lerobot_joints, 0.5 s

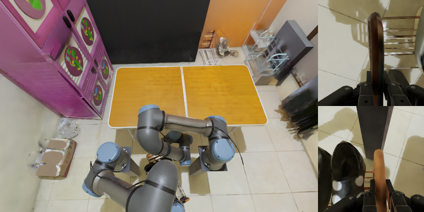R joints -2 -162 -144 66 103 -22, 90 77 -184, -20 49 -85, 93 38 0, 16. L joints -201 -140 -127 2 94 -224, -270 -87 -193, 5 -11 -99, 92 38 0, 16. Camera -194 23 1073, 49 1 -87, -1 -100 -2
{"right_j1.pos": -2.0, "right_j2.pos": -162.1, "right_j3.pos": -143.6, "right_j4.pos": 65.6, "right_j5.pos": 102.8, "right_j6.pos": -22.0, "right_grip.pos": 18, "left_j1.pos": -201.0, "left_j2.pos": -140.0, "left_j3.pos": -127.2, "left_j4.pos": 1.9, "left_j5.pos": 94.3, "left_j6.pos": -224.0, "left_grip.pos": 18}

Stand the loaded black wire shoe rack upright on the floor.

{"right_j1.pos": -2.6, "right_j2.pos": -162.9, "right_j3.pos": -143.9, "right_j4.pos": 66.3, "right_j5.pos": 103.1, "right_j6.pos": -22.5, "right_grip.pos": 0, "left_j1.pos": -200.6, "left_j2.pos": -140.5, "left_j3.pos": -126.6, "left_j4.pos": 1.7, "left_j5.pos": 94.3, "left_j6.pos": -223.6, "left_grip.pos": 0}
